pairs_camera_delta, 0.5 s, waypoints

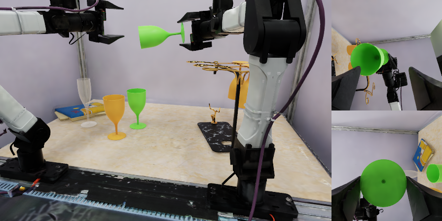R 67 -297 856, -47 -22 86, 13 94 31, 76. L -170 -317 806, 60 -31 73, 6 -90 -44, 87. Camera 403, 0 -94 -33

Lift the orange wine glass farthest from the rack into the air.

R: position x=+2 y=+13 z=+9 rotation rx=+1.3 ry=+4.3 rz=-18.0 grip=-10 | L: position x=-29 y=+83 z=-12 rotation rx=-0.2 ry=+0.5 rz=+21.7 grip=+1
